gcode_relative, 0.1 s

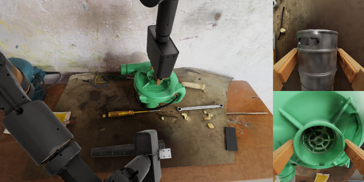R 593 -69 185, 0 0 -100, -98 -20 0, 62. L 371 -70 43, 39 -35 -85, -92 -7 -39, 51. Base. Head 0 55. Camera 273 1 541, 57 0 -82, 0 -100 0

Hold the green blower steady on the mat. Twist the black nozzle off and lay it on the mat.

T1 G91 G1 X0.0 Y0.0 Z0.0 A0.0 B0.0 C0.0 S20.9
T2 G91 G1 X0.0 Y0.0 Z0.0 A0.0 B0.0 C0.0 S9.5
